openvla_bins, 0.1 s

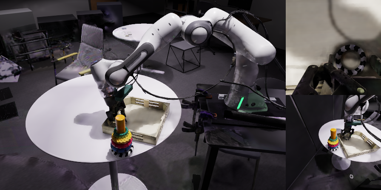R -117 140 1158, 31 87 38, -38 49 -79, 76. Camera 741, 0 -85 -53

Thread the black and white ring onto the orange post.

128 128 128 128 128 128 220
